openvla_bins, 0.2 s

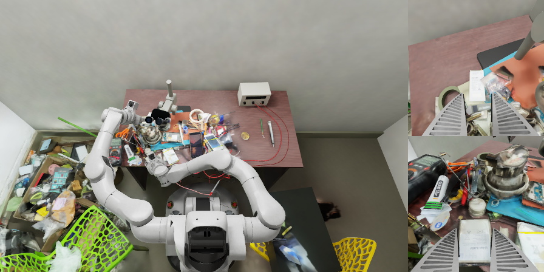R -325 150 1470, -38 -14 91, 84 -46 28, 62. L -390 -114 1502, 17 -4 98, 93 32 -15, 49. Camera 1388, 2 -48 -88

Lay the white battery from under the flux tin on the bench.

131 132 122 128 127 127 105 128 128 128 128 128 128 104
